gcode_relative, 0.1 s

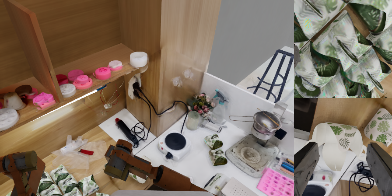R 485 97 168, 31 1 -95, 37 92 13, 38. L 432 453 110, 24 2 -97, 97 -2 24, 84. Camera 5 18 944, 77 2 -64, 2 -100 0

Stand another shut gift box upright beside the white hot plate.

T1 G91 G1 X-21.2 Y19.7 Z-3.2 A0.4 B0.4 C2.7 S37.9
